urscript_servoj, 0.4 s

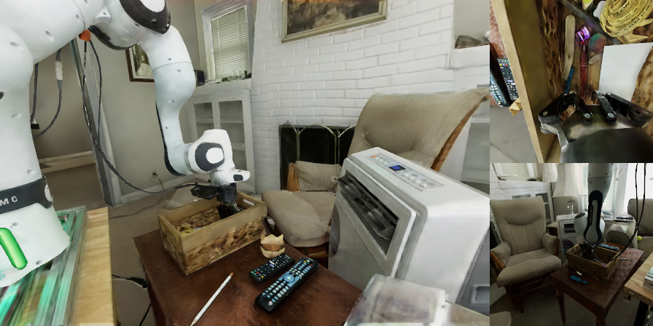R joints 32 51 -14 -124 -3 171 21, 475 117 27, 0 -18 -98, -9 98 -18, 25. Camera 177 -549 452, 46 85 -25, 87 -49 -7
servoj([0.5601, 0.8982, -0.2356, -2.1617, -0.0516, 2.9919, 0.3739])
rq_move(180)

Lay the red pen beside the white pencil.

servoj([0.5543, 0.9077, -0.2312, -2.1632, -0.0453, 3.0205, 0.3679])
rq_move(182)
